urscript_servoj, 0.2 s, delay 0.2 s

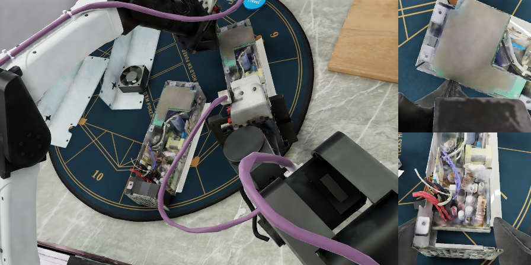R joints 46 112 39 58 24 5, 367 -19 50, 91 36 -23, 37 -93 3, 66. L joints -20 136 118 -38 18 25, 524 77 63, 40 -47 -78, -77 -64 -1, 0. Camera 5 -206 701, 42 36 -83, 19 -93 -31
servoj([0.8015, 1.9587, 0.6759, 1.0199, 0.4106, 0.0826]) # right
rq_move(61) # right
servoj([-0.3455, 2.3681, 2.0541, -0.6602, 0.3090, 0.4441]) # left
rq_move(255) # left

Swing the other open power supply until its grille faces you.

servoj([0.9537, 1.9358, 0.7174, 0.9128, 0.7893, 0.2191]) # right
rq_move(95) # right
servoj([-0.3725, 2.4275, 2.1122, -0.7257, 0.3846, 0.5671]) # left
